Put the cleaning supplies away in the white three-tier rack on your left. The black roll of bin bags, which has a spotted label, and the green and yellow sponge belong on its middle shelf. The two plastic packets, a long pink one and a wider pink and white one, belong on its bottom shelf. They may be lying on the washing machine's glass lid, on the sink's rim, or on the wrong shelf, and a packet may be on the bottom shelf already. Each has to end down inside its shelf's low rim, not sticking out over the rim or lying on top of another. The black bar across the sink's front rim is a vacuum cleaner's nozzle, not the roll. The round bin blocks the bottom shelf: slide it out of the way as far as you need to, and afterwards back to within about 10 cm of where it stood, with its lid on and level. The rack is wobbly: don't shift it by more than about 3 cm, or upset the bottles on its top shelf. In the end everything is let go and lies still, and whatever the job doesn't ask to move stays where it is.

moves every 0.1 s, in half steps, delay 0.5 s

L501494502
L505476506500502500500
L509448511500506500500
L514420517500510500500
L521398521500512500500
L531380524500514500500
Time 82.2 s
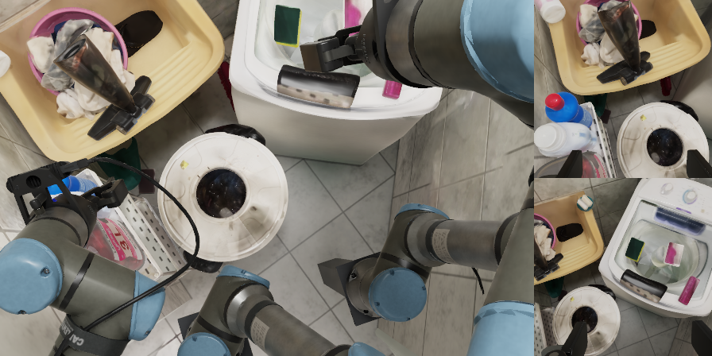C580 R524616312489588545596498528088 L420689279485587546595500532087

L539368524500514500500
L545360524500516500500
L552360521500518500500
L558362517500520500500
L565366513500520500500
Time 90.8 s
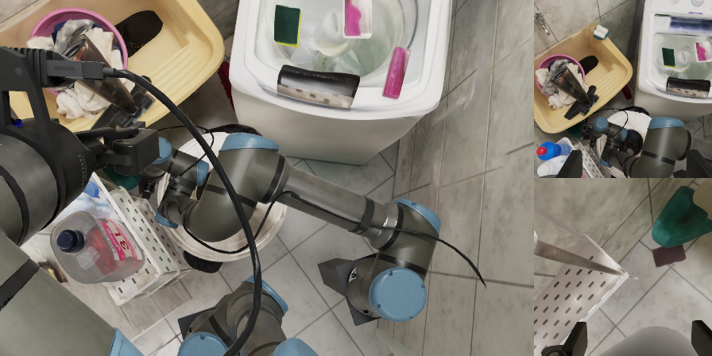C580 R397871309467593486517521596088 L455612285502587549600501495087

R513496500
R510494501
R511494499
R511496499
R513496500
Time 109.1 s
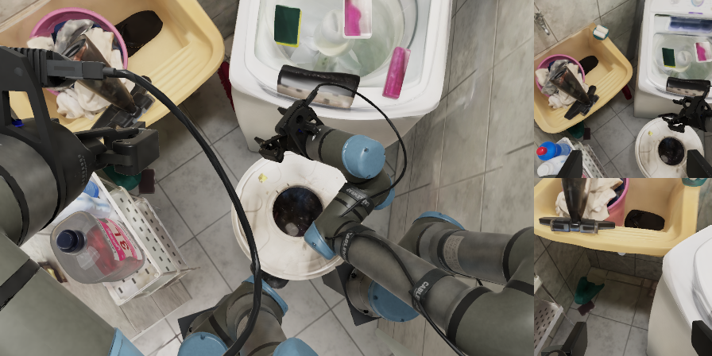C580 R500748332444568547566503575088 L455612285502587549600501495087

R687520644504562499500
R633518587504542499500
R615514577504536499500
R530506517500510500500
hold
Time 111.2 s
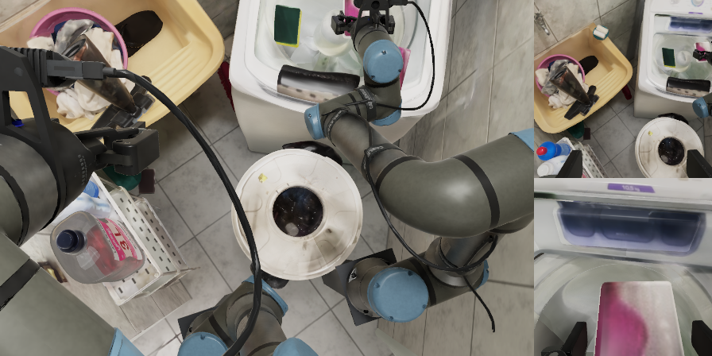C580 R559757404501565576600498499088 L455612285502587549600501495087

R501504502498500499460
R501504498498500499460
R500502500500500500460
R500502500500500500460
R500502500500500500460
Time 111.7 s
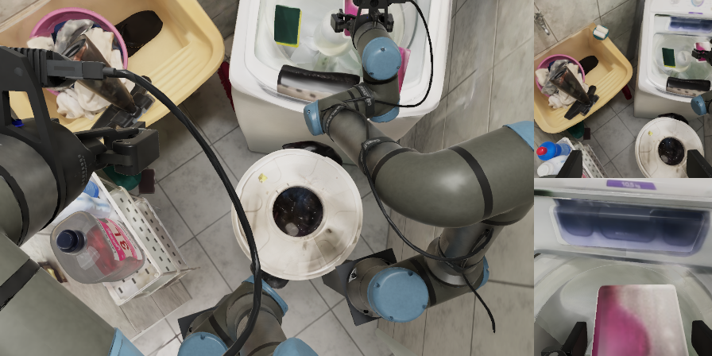C580 R559759406501565576600498499087 L455612285502587549600501495087

R501504498500500500460
hold
hold
hold
hold
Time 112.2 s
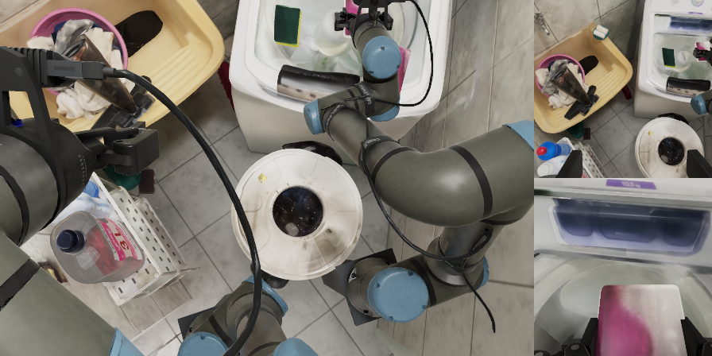C580 R559759406501566575600498500068 L455612285502587549600501495087

R500492500
R500484500
R500474500
R499468502
R499466502
R499466502
R499476502
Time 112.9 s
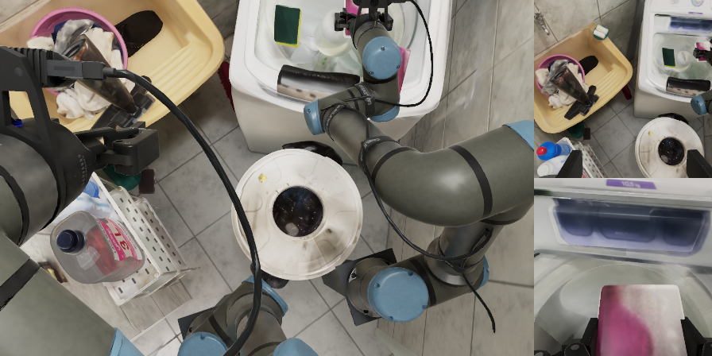C580 R559759406502566575600498500068 L455612285502587549600501495087

R499486502
R500494500
R500494500
R500494500
R500496500
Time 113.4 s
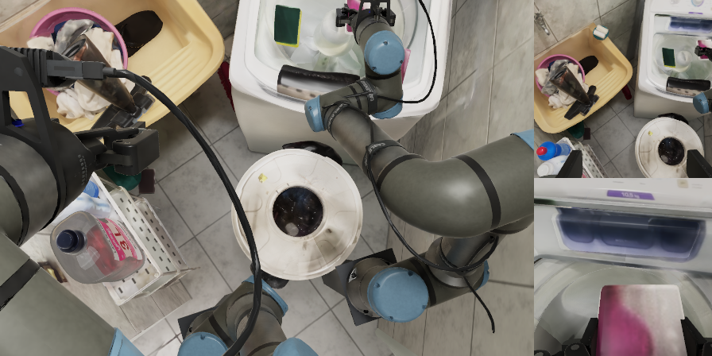C580 R559753406502566575600498500068 L455612285502587549600501495087

hold
hold
hold
hold
R480494490500492500490
R426480460499472502490
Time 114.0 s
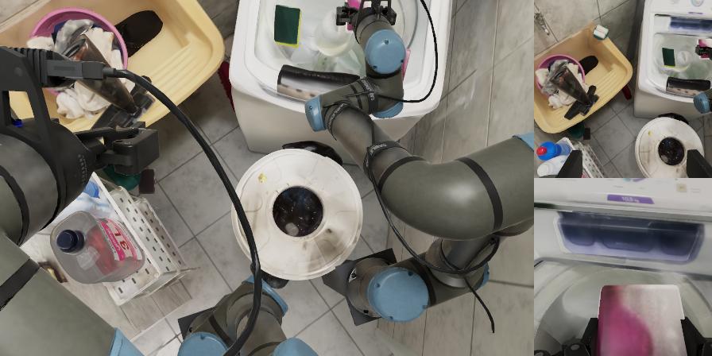C580 R559752406501566575600498500068 L455612285502587549600501495087

R354462409501442502490
R295444355505416504490
R268434303511400505490
R347454360509432505490
R362454337513430506490
R370452310517424507490
R385456329515432506490
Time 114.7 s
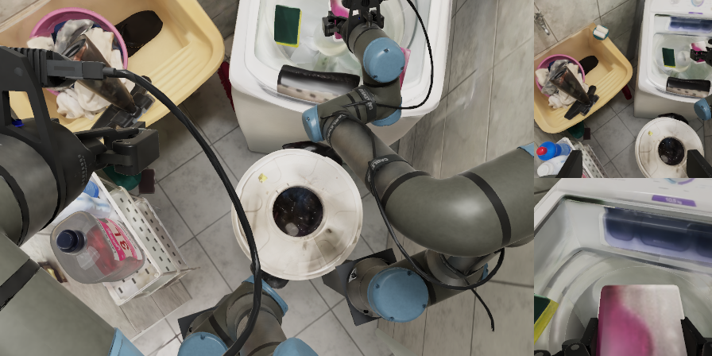C580 R543748396484565574598499522068 L455612285502587549600501495087

R416464346513442506460
R438470363513450506460
R440470357513450506460
R475486434507476504490
R494498484502494501490
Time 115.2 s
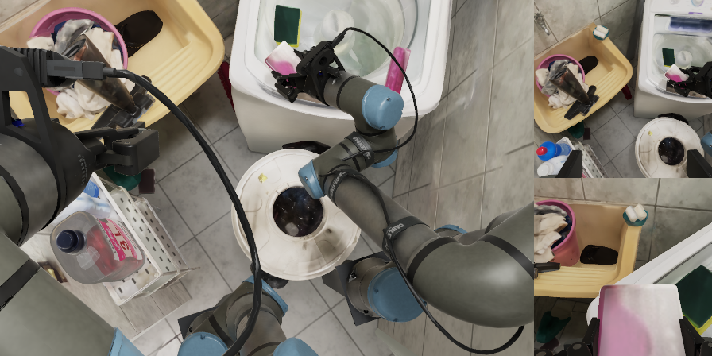C580 R503734350435555552561497580066 L455612285502587549600501495087

hold
hold
hold
hold
R493506502499498498490
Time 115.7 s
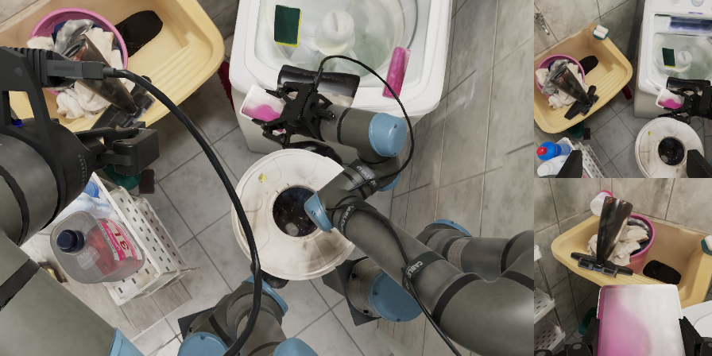C580 R494730331422550537539493592066 L455612285502587549600501495087

R477518506497494495490
R450538513496488491490
R424562517494480486490
R399588518494474479490
R381612515493468475490
R365638506491464472490
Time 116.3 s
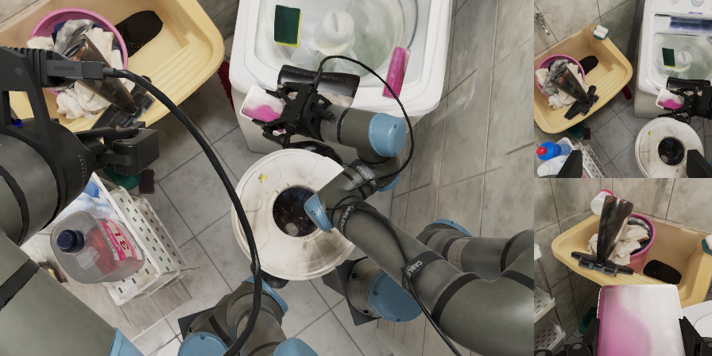C580 R493731331422551536538493592066 L455612285502587549600501495087

R357662496488458471490
R353686482486454471490
R354708466486450471490
R361728447486450471490
R378742427485448473490
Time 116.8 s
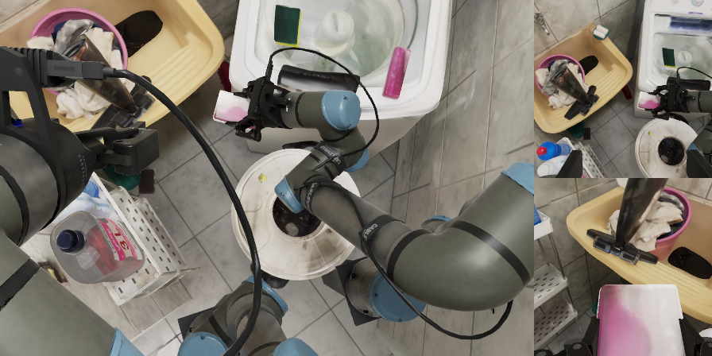C580 R471752334426565517517493598066 L455612285502587549600501495087

R397750412484448475490
R415754398483450474490
R436750390482452476490
R459738384483456478490
R482722384482458482490
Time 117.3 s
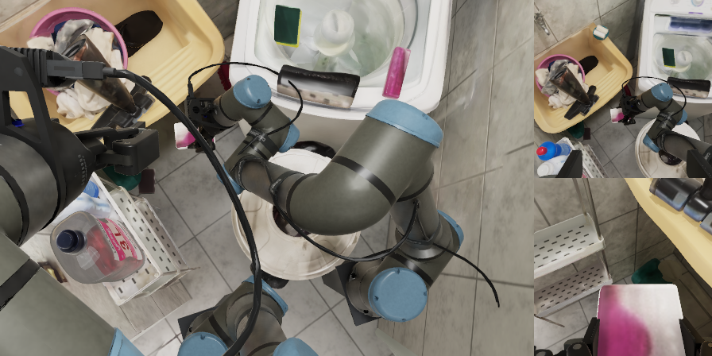C580 R439798326443580484479505598066 L455612285502587549600501495087

R499700389484462483490
R510674403486468485490
R516640417489474488490
R516604438492482493490
R514564460495488496490
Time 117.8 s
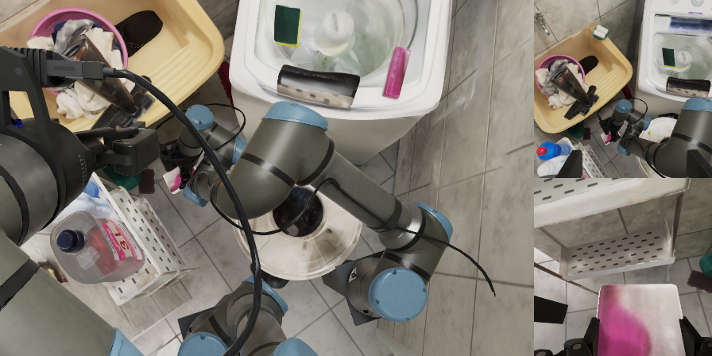C580 R426848304466584458450522584066 L455612285502587549600501495087

R507530483
R501508496
hold
hold
hold
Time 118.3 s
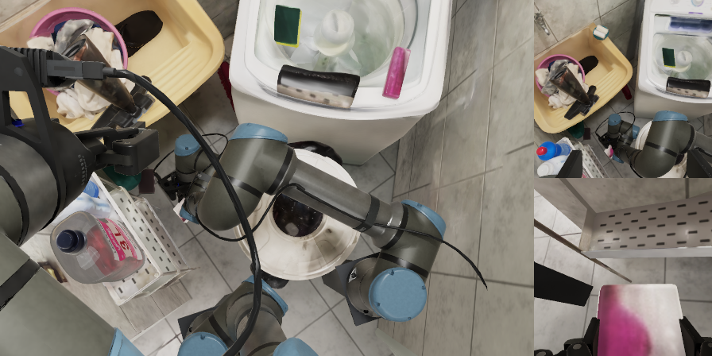C580 R428881285484582444436535569066 L455612285502587549600501495087

R492506498
R470518497503504505490
R439534495506506514490
R412548489510510524490
R395552482511510528490
R388552471511514532490
R389546466508514536490
